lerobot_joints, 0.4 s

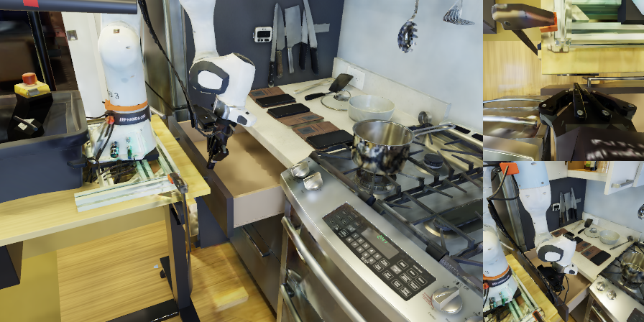R joints -10 10 -26 -165 -13 158 -23, 192 -183 13, -33 1 -95, 1 100 1, 1. Camera -135 -1142 638, 35 78 -52, 91 -41 0
{"j1.pos": -9.7, "j2.pos": 9.6, "j3.pos": -26.1, "j4.pos": -165.0, "j5.pos": -12.9, "j6.pos": 157.8, "j7.pos": -23.5, "grip.pos": 1}

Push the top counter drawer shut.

{"j1.pos": -13.6, "j2.pos": 20.6, "j3.pos": -22.3, "j4.pos": -162.2, "j5.pos": -10.3, "j6.pos": 165.4, "j7.pos": -27.1, "grip.pos": 0}
